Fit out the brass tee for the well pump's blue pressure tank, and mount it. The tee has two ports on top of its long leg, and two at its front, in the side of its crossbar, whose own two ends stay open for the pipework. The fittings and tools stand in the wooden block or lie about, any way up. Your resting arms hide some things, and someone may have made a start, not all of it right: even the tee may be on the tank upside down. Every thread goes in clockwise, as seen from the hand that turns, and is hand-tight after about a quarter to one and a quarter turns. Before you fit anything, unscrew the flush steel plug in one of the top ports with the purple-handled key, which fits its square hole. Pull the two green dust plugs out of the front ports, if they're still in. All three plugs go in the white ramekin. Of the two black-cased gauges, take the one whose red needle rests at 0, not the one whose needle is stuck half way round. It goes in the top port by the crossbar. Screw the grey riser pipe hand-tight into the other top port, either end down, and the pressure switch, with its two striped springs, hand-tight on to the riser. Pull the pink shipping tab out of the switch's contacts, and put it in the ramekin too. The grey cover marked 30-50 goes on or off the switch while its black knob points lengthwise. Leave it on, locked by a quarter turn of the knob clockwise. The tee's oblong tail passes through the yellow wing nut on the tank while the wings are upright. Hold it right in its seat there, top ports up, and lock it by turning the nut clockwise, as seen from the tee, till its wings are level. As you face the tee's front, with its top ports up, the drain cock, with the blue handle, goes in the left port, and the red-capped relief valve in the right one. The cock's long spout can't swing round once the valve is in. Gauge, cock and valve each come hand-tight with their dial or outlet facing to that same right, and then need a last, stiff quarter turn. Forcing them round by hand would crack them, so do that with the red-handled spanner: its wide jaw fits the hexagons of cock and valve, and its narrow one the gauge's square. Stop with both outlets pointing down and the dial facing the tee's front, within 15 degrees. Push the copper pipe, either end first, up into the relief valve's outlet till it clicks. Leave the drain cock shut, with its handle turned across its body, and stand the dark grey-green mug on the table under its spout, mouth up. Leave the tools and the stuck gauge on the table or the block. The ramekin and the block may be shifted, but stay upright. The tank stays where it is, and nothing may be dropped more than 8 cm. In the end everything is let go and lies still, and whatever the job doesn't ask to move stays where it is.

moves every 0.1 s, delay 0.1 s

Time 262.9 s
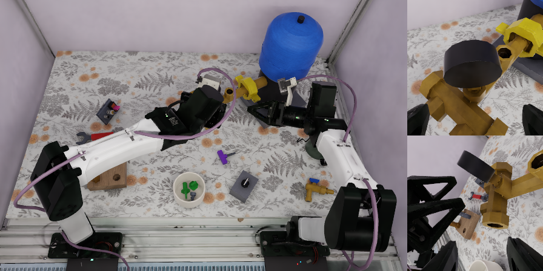C560 R537677374411527537543576549038 L507677382525555580595502469075

L505491504504491498500
L503494504504492499500
L500496505503493500500
L498497506503494500500
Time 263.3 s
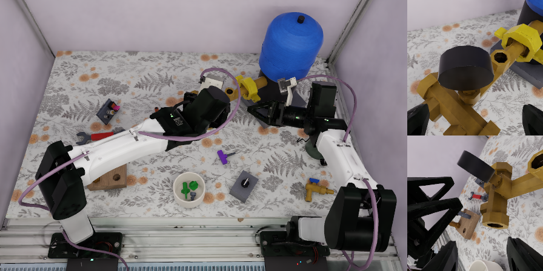C560 R537677374411527537543576549038 L509675381523554581596501473075

L498496507503494500500
L499495507504495500500
L499495507504495500500
L499496505503495500500
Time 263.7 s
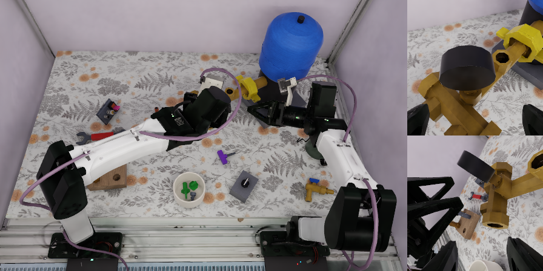C560 R537677374411527537543576549038 L508675382521554582597502474075

L500496504502497499500
L501496502
L500498500
hold
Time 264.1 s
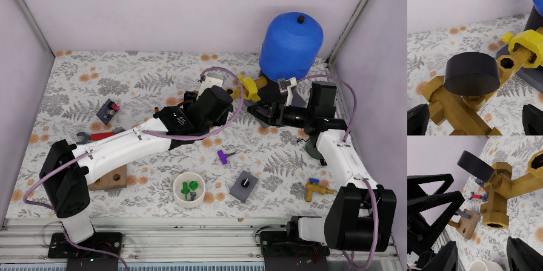C560 R537677374411527537543576549038 L508675383518552583597502478075

hold
hold
L501498505502500497500
L501498510503499495500
L501502514503499495500
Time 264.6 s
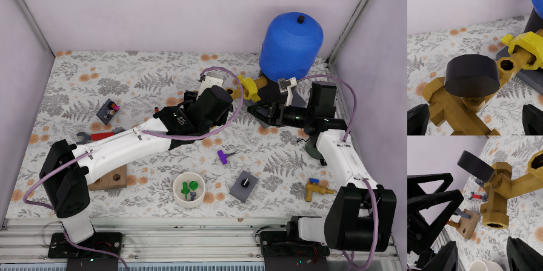C560 R537677374411527537543576549038 L508674383518551584598501478075

L500509516502499497500
L500516517
L498522518498499502500
L497524516497500504500
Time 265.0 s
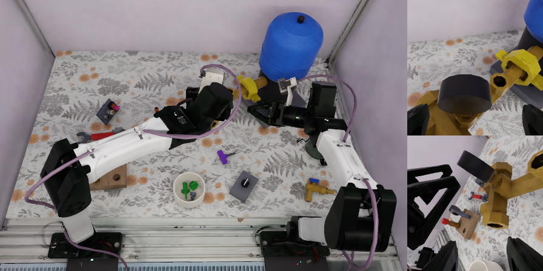C560 R537677374411527537543576549038 L510672387520546586598496479075

L498521513497501504500
L499515511498502503500
L500511511498502502500
L501510510
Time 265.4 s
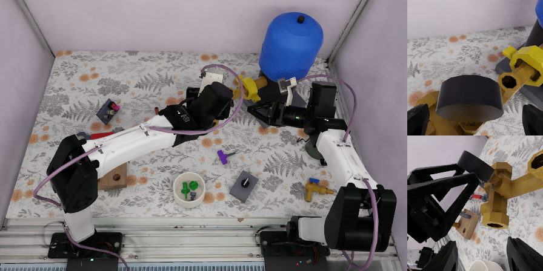C560 R537677374411527537543576549038 L510676390518548586598498481075

L500510510
L501508510
L500504509
L500502508
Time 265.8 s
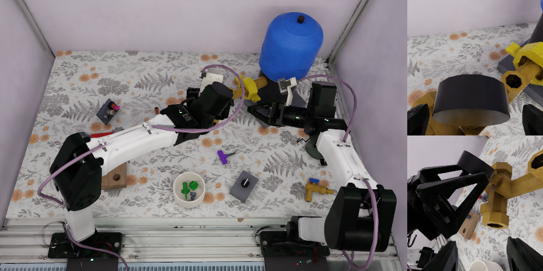C560 R537677374411527537543576549038 L510679391517549586598499481075

L500502506
L501501505
L501502505
L500502505
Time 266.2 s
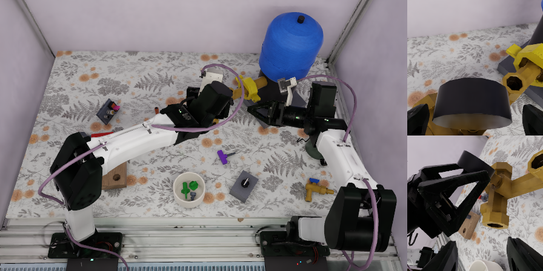C560 R537677374411527537543576549038 L510679392517549586598498481075

L500502504
L500501503
L501500501500501500460
L502499500500500500460
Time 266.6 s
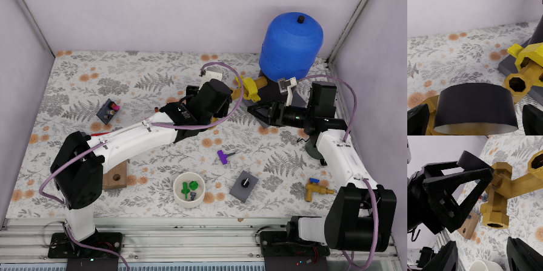C560 R537677374411527537543576549038 L509680393518550585598499480069

L501500499500500500460
L500500499500499500460
L500500499500499500460
L500500499500499500460
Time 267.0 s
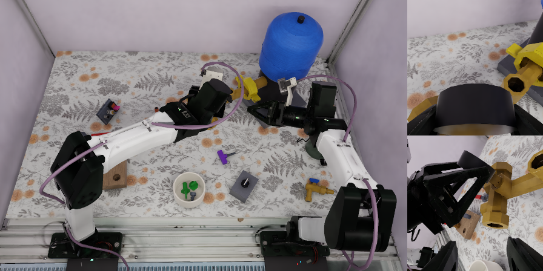C560 R537677374411527537543576549038 L510680393519550585598499479054

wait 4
L504499500501503499490
L510498500501506498490
L509499500501510499490
L508500499501515499490
L507500498501518499490
L508501496501521498490
